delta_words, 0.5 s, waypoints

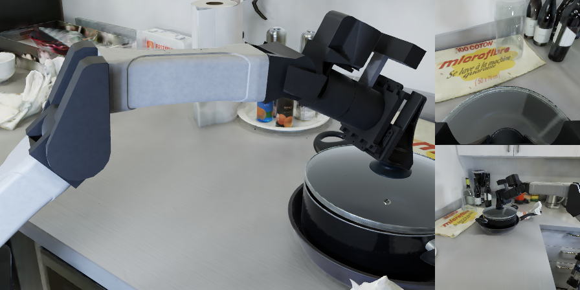R 257 340 662, 82 47 33, 37 0 -93, 42. Camera 504, 0 44 90, 100 0 0

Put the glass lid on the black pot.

R left 3 up 12 away 2 tipright 1 close 42
